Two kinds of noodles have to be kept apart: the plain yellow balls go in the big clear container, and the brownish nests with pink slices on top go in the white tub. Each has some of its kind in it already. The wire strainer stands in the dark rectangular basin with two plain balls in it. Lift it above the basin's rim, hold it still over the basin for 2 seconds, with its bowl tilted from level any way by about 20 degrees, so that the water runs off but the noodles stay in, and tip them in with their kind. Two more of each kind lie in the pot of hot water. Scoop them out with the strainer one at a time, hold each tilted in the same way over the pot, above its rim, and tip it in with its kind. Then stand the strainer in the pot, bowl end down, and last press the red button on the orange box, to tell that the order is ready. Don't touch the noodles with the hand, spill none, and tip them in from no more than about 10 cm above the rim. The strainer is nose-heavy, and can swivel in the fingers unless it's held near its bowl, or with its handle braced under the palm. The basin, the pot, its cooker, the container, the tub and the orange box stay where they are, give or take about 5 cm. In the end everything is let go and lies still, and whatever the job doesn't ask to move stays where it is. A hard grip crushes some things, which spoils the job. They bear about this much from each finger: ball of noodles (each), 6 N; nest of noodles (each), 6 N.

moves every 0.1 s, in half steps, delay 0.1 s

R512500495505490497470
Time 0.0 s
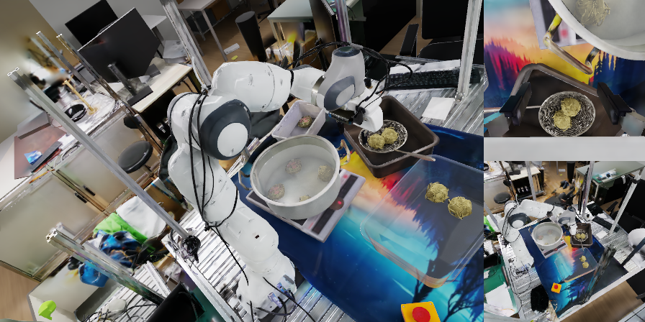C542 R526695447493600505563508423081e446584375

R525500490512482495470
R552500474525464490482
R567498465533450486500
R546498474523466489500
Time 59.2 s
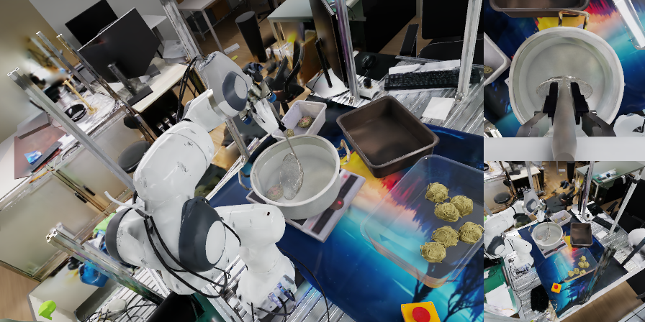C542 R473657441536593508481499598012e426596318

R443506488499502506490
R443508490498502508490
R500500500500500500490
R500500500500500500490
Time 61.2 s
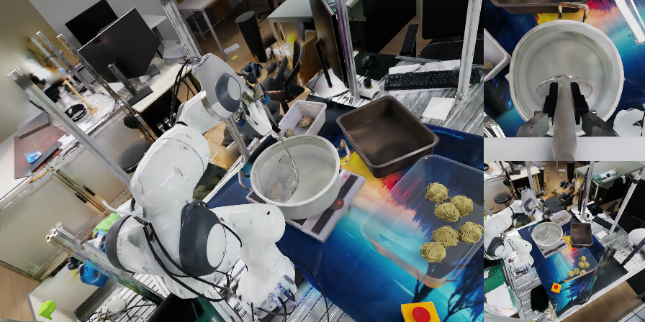C542 R468656440534594507481499598012e426597316

R468502494499500504490
R468504494
R473504493
R483506496500500506490
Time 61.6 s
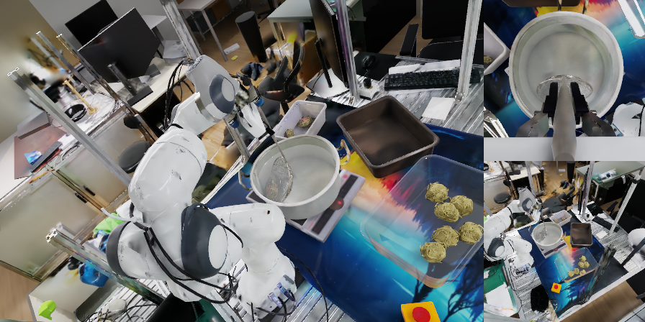C542 R463656439534594507481500598012e426598315

R490506499499500510490
R525504506497500512490
R541506508496500517490
R558510515496500524490
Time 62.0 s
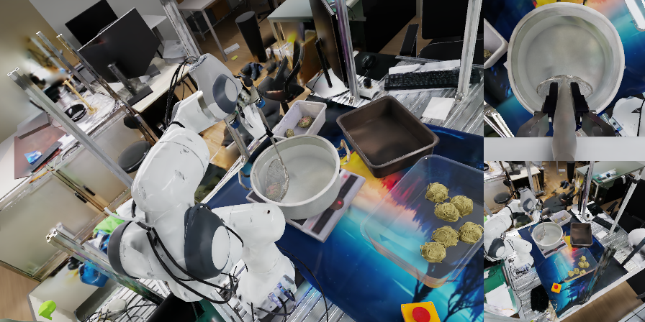C542 R465657439525597505482499598012e428596317

R564512514496500526490
R568516517496500526490
R570516518495500528490
R576500511495506530490
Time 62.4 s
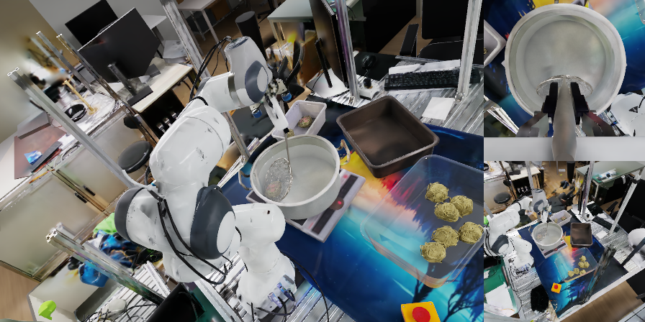C542 R479660442506600502483499598012e433591327

R580486504495510530490
R582462494495516528490
R580452487498522526490
R573442471498528522490
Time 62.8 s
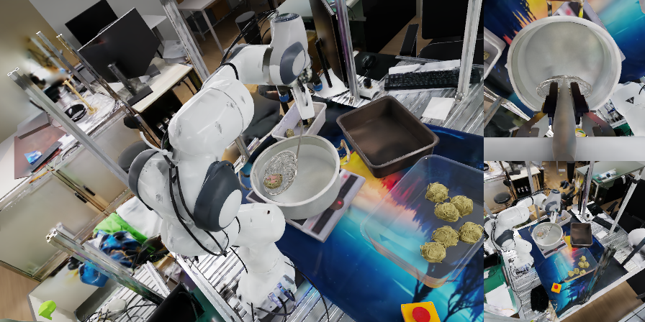C542 R495654440486599500495499600012e438586337

R567438463500530516490
R554436458501532513490
R548436458501532511490
R535454468500524508490
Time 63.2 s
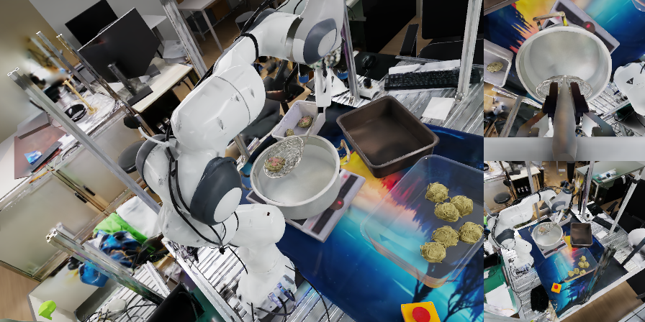C542 R507641432477597506519499598012e440585341

R524472479499516506490
R507494496499508504490
hold
hold
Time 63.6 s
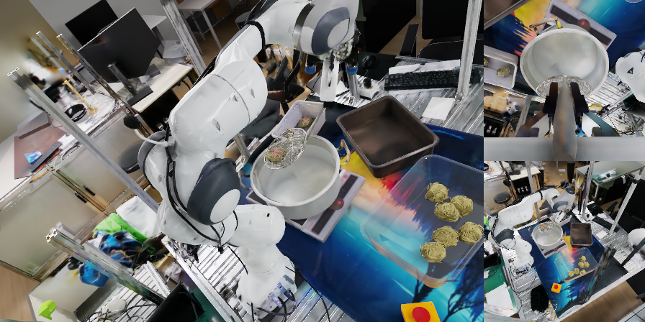C542 R510637429475597507525499597012e440585342

hold
hold
hold
hold
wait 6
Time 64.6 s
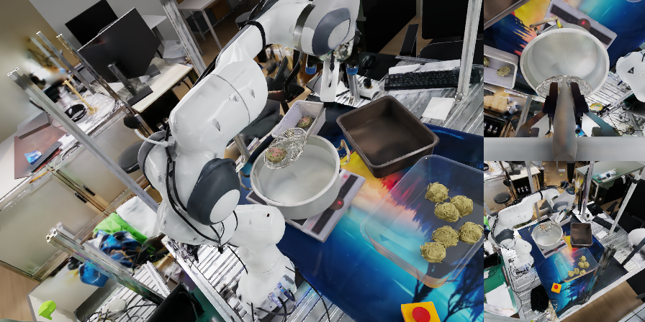C542 R510638429475597507526499597012e440585342

hold
hold
hold
hold
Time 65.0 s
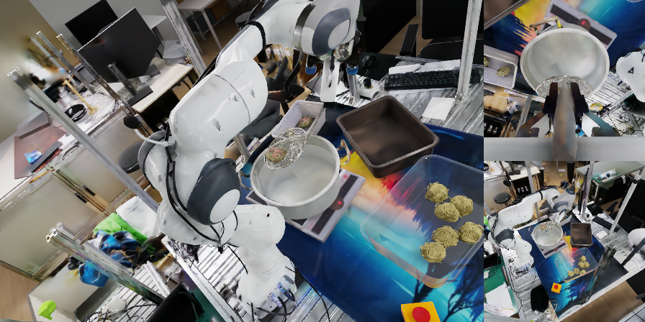C542 R510638429475597507526499597012e440585342

hold
hold
hold
hold
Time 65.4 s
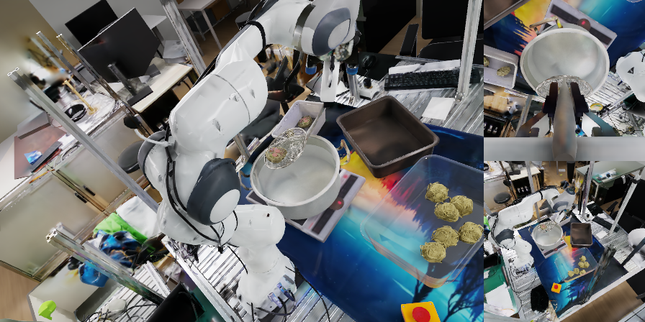C542 R510638429475597507526499597012e440585342

hold
hold
hold
hold
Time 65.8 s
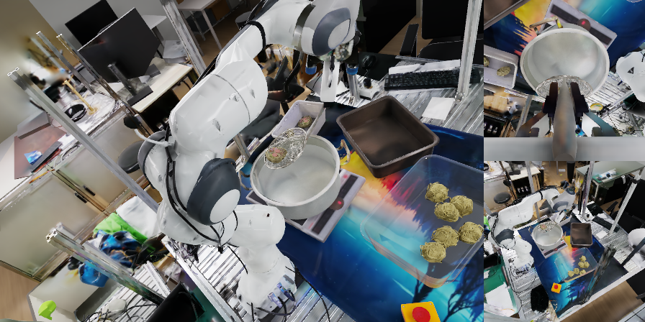C542 R510638429475597507526499597012e440585342

hold
hold
hold
hold
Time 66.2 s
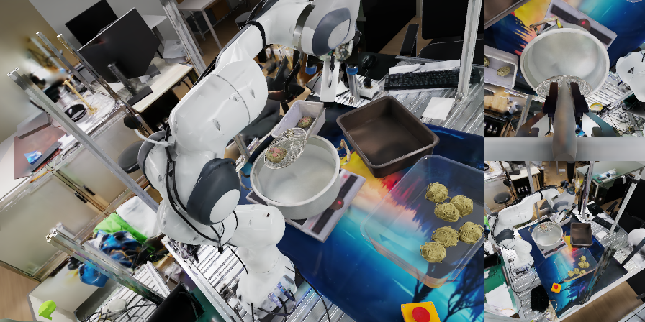C542 R510638429475597507526499597012e440585342

hold
R506500510500504500490
R512502519502508499490
R524506545507516498490
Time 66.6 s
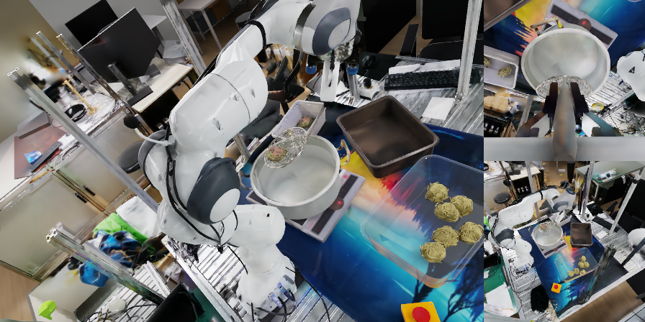C542 R511638431476597509528499596012e440585344

R530508561509522498490
R531510572511526497490
R529510573509528496490
R522508576511528497490
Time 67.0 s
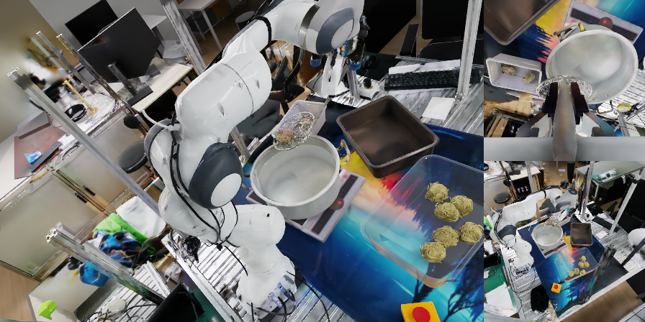C542 R518640445481596520545491589012e442584350

R519510579511526497490
R518512583510526494490
R516512584508528492490
R511526587509522490490
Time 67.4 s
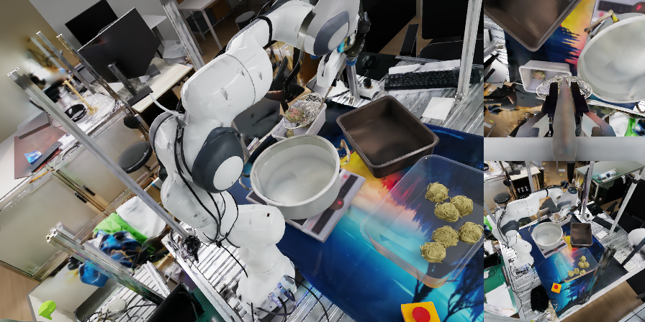C542 R522642461489595529561483577012e443583358

R510540589509518490490
R510564589505512487490
R514572590504508484490
R503568585504506483490
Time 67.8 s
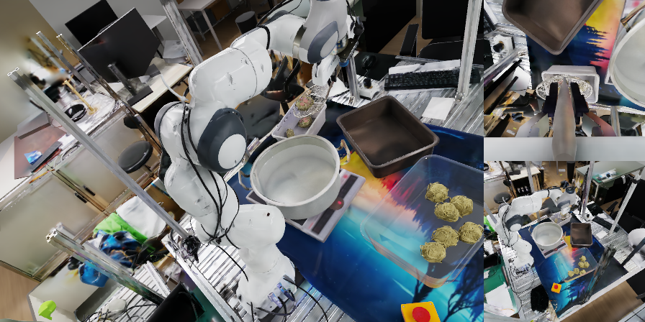C542 R525654480501594533566474570012e444583369

R499560578505504481490
R472528555502502474490
R450506535498502468490
R426484516497502464490
